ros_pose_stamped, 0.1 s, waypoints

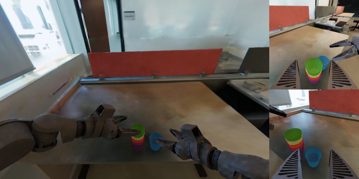R 408 -115 165, 72 44 -53, 52 -85 0, 95. L 419 55 237, 52 -67 -53, -79 -61 0, 104. Base. Camera 50 23 668, 85 2 -52, 1 -100 -2
right_pose: {position: {x: 0.4084, y: -0.1146, z: 0.1646}, orientation: {x: -0.843, y: -0.236, z: -0.465, w: 0.132}}
right_gripper: {position: 0.0950}
left_pose: {position: {x: 0.4189, y: 0.0555, z: 0.2368}, orientation: {x: 0.787, y: -0.385, z: 0.433, w: 0.212}}
left_gripper: {position: 0.1039}
base: {forward: 0.0000, left: 0.0000, turn_left: 0.000}

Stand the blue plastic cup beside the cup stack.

finished: true
